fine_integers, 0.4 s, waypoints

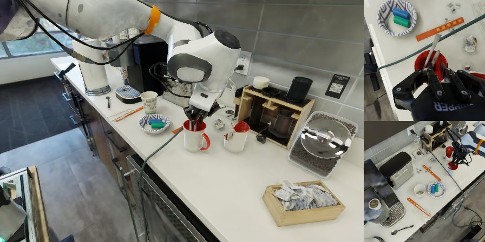R 667 -159 131, 14 39 -91, 95 -31 1, 23. Camera 242 -586 515, 53 65 -54, 78 -63 1
66708,-15936,13142,-23160,-16807,-5099,2287

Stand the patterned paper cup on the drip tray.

64737,-17572,21657,-23185,-17956,-4067,6251
